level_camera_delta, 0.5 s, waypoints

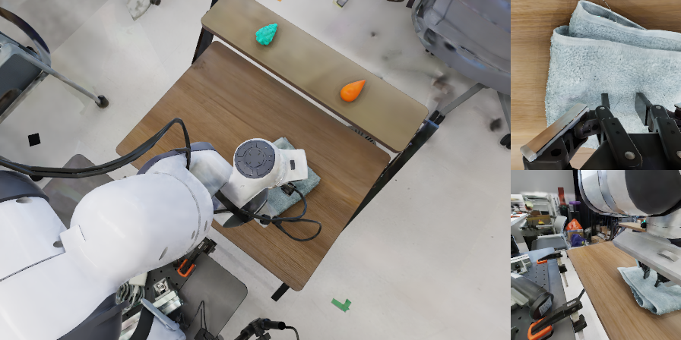R 52 917 246, 15 98 16, -77 1 64, 35. Camera 948, 0 96 28, 100 0 0

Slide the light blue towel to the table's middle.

R586514535500500502501
